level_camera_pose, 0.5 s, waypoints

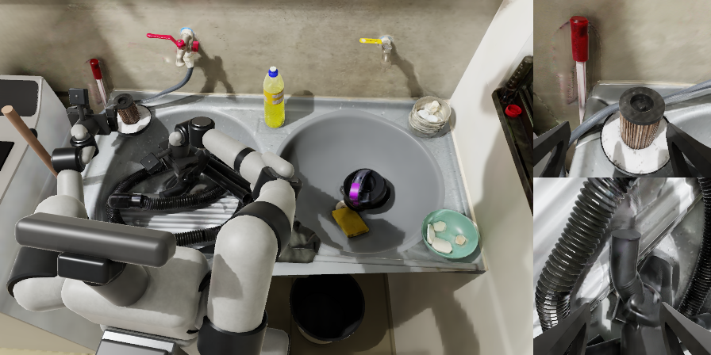R -286 925 626, -27 95 -14, -68 -9 73, 54. L -498 809 776, 5 28 96, 100 1 -5, 80. Base. Camera 963, -2 84 55, 100 2 0
R428731406473595486432491573054 L376702444505528596600501495080 B500500500

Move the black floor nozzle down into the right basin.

R426733405474595484428492569055
